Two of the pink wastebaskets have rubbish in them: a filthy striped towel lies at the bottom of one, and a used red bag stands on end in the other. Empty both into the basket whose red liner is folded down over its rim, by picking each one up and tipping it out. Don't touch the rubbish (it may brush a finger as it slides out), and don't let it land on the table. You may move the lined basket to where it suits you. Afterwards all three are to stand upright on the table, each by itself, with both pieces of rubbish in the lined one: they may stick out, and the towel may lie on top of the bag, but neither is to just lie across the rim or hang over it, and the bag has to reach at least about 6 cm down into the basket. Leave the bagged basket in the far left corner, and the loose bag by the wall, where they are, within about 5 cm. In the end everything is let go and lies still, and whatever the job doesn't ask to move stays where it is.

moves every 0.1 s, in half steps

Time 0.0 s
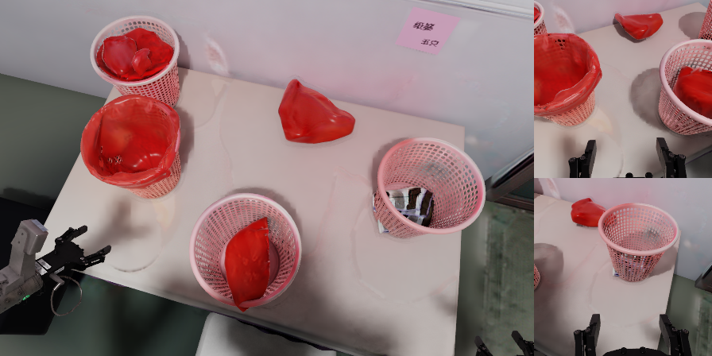C567 R609713252490556582599498513070e552691151 L397717304549558565580498441070e387675182

L497500505500498500500e500504502
L487502522501492496500e500512510
L475506544505482491500e499524520
L463510562506474489500e501536532
L454514578506468485500e503544544
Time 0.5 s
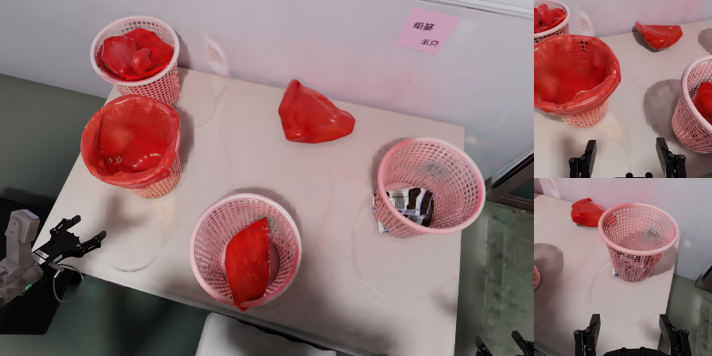C567 R609713252490556582599498513070e552691151 L390718314542553574588495454070e387680187

L445520592505464481500e501552557
L441530600503460479500e503554568
L439538605501458478500e504556578
L442546606497458478500e506552590
L446554606491458479500e507548598
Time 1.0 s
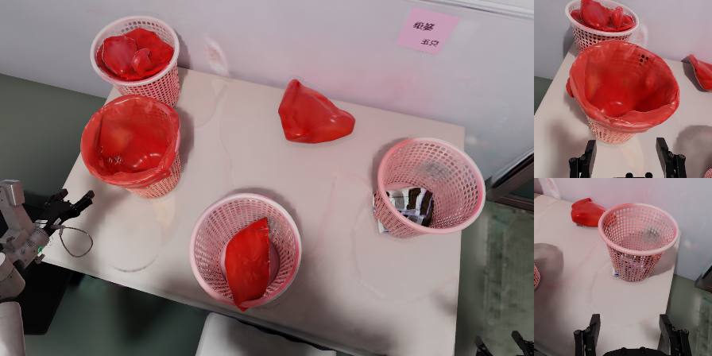C567 R609713252490556582599498513070e552691151 L374729339520549585597478490070e388692205

L455556602487460480500e508540606
L467556598483464480500e511532612
L476556593479466483500e510522616
L483548586476470488500e510510614
L489540575474476490500e509500612
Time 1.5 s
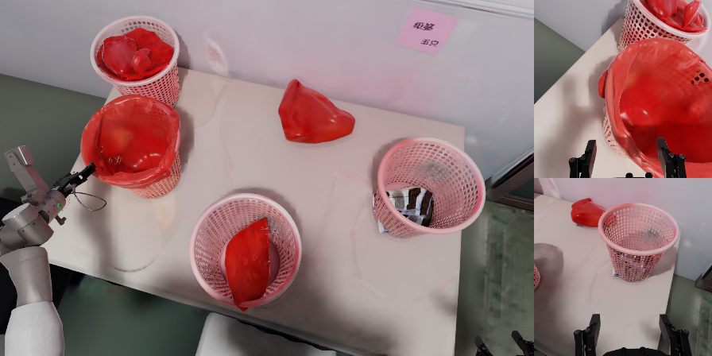C567 R609713252490556582599498513070e552691151 L365744360500564577590466527070e391698232

L492528564475480494500e510490606
L494518554473482496500e510482600
L495508545473484498500e508476592
L494496537476488502500e507472582
L492490528480490503500e505470568
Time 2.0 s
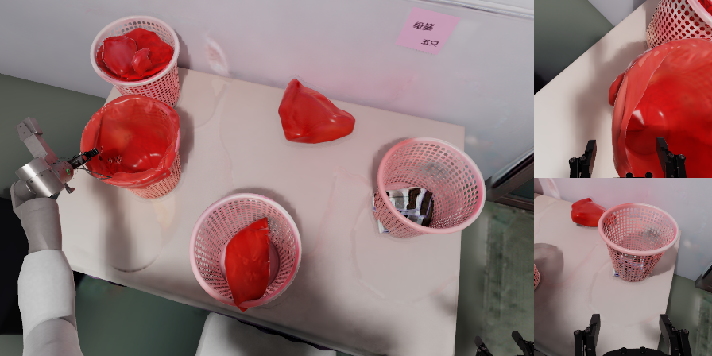C567 R609713252490556582599498513070e552691151 L363748370491580559584474548070e393694255

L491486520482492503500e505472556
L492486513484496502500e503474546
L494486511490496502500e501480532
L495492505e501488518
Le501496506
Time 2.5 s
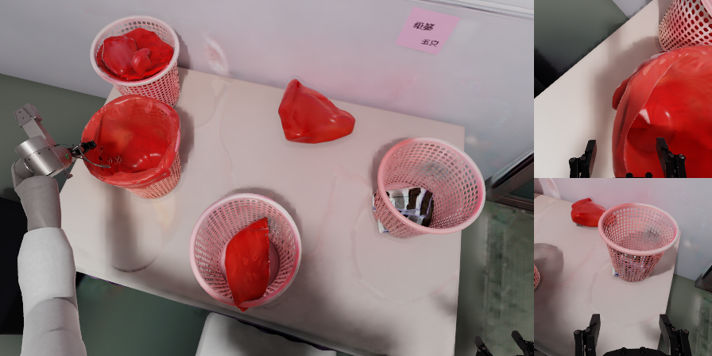C567 R609713252490556582599498513070e552691151 L361746373488585551582480553070e394689263

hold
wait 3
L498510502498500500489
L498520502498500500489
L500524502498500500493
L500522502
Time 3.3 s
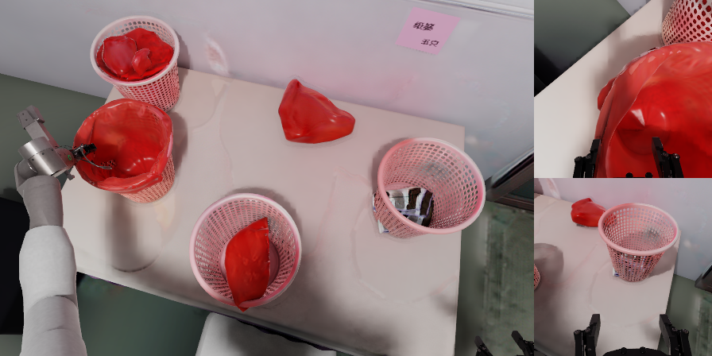C567 R609713252490556582599498513070e552691151 L361750373487586550582481554060e394688264

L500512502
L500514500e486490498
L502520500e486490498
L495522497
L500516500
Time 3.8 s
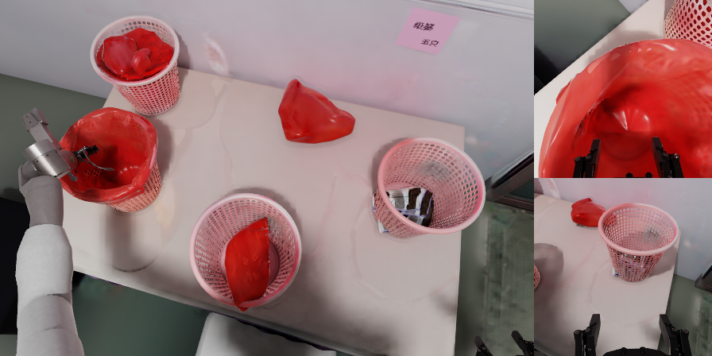C567 R609713252490556582599498513070e552691151 L361753373487586549582481554060e392687265

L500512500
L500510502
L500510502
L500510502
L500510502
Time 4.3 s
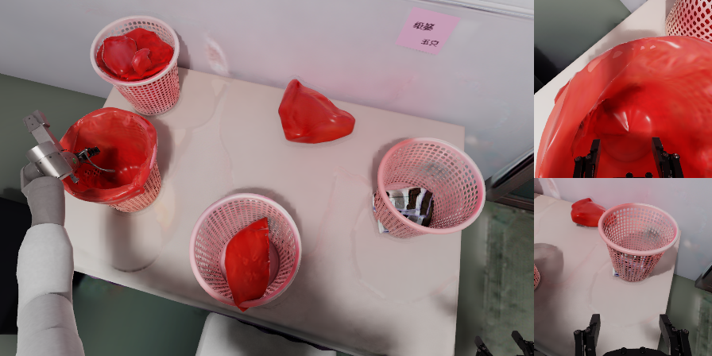C567 R609713252490556582599498513070e552691151 L361756373487586549582481554060e392686265

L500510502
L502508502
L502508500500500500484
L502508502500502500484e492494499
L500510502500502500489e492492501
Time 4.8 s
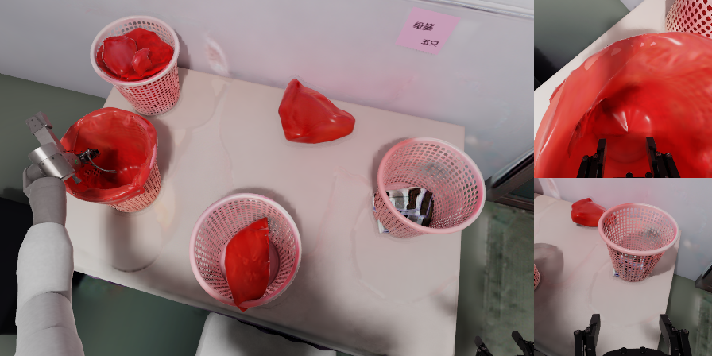C567 R609713252490556582599498513070e552691151 L361758374488586550582481554046e392686266

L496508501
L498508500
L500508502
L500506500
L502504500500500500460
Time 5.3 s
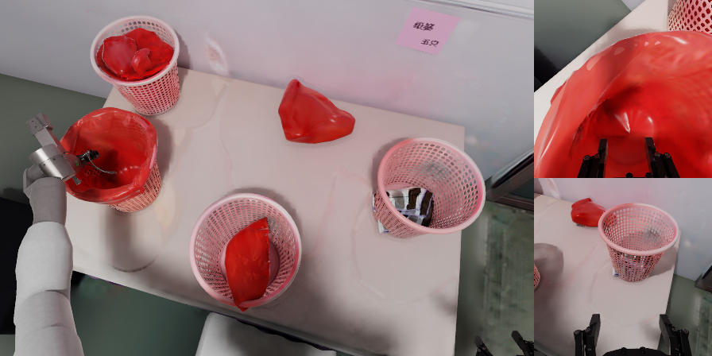C567 R609713252490556582599498513070e552691151 L360760374487586549582481553037e392685267

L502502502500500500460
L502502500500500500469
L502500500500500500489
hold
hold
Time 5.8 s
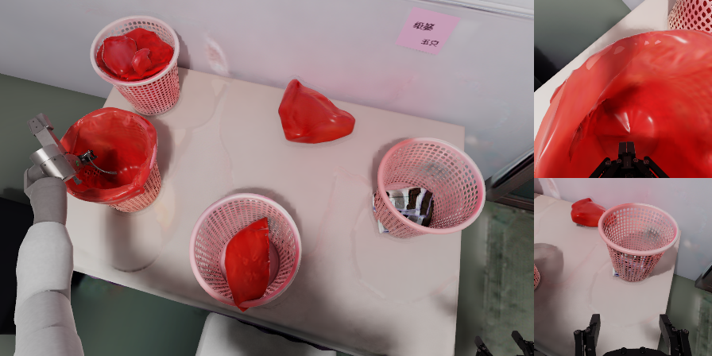C567 R609713252490556582599498513070e552691151 L361760374487586549582481553000e391685266

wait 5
L491456495502500500540
L484410488502500500540
L456404475504500501540
L441428459504500501531
L449468461500500502518
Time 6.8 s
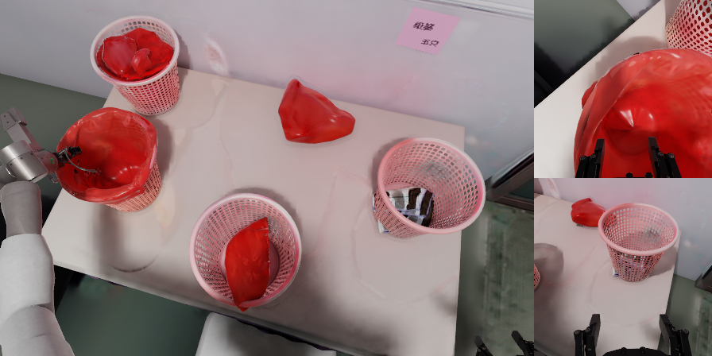C567 R609713252490556582599498513070e552691151 L353744368488585550582480553054e386685259

L471492480500500502508e468484479
L488504488e474484486
L481506485
L486504488
L489502492
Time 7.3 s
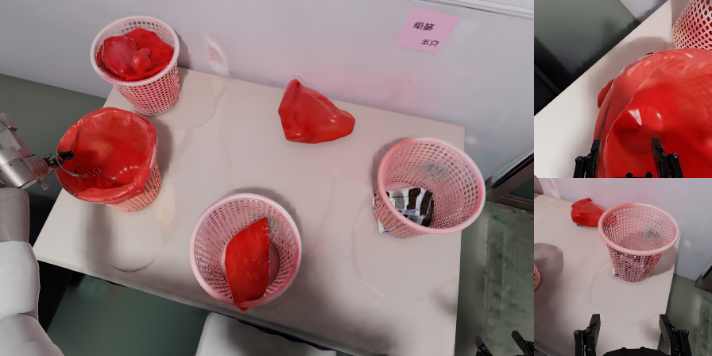C567 R609713252490556582599498513070e552691151 L349744364488586550582481553059e381683255

L491502493
L491502493e483484493
L491500493e481482493
L487502492
L491502493
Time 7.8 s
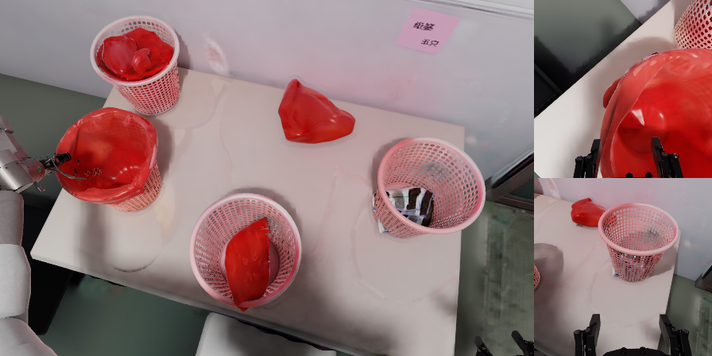C567 R609713252490556582599498513070e552691151 L348744363488585551582480553059e378681253

L493502493
L491502493
L493500495e487486496
L491500495e485484496
L489502492
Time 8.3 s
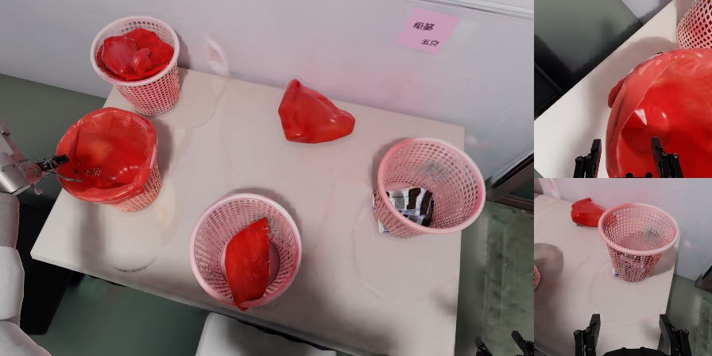C567 R609713252490556582599498513070e552691151 L346744362488585551582480553059e376679252

L491504493
L491504493
L493502495
L495502497
hold
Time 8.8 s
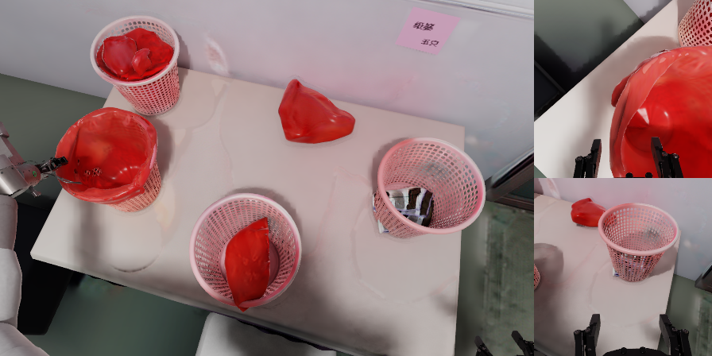C567 R609713252490556582599498513070e552691151 L345745361488585551582480553059e375679251

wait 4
L496510501
L494522501
L496528499
L498526498498500500500
L498520500
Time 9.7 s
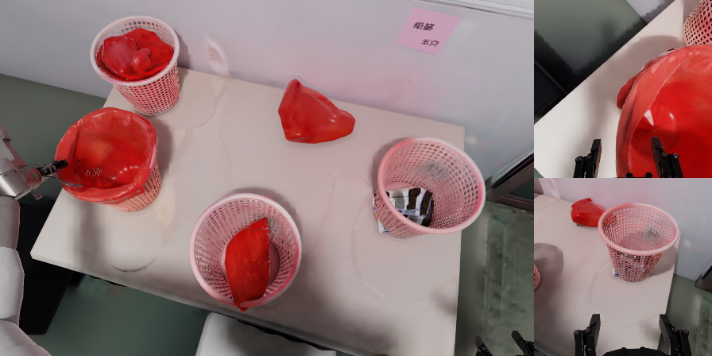C567 R609713252490556582599498513070e552691151 L343750361487585550582481553059e376679252

L500518502
L502518502
L504518501
L504516501
L502516502
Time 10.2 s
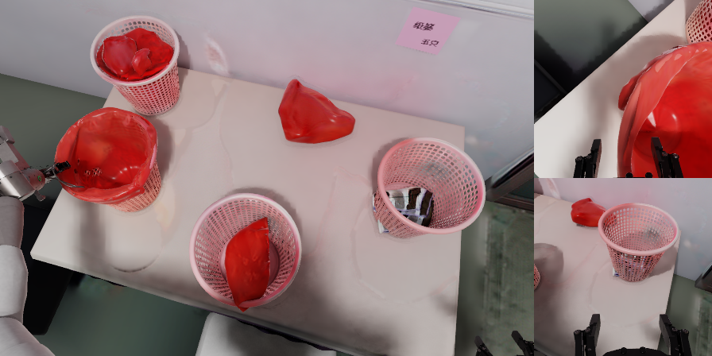C567 R609713252490556582599498513070e552691151 L343753361487585550582481553059e377679254

L502514502
L502512502
L502512502
L504512501
L504510501
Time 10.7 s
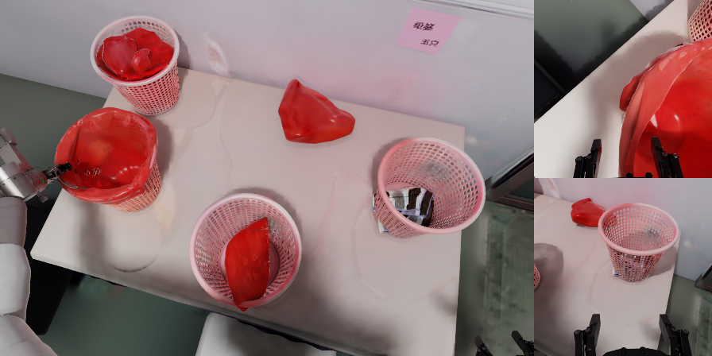C567 R609713252490556582599498513070e552691151 L343756361487586550582481553059e378680255

L504508501
L502508502498500500485
L502510502498500500485
L504510501500500500490
L502512502
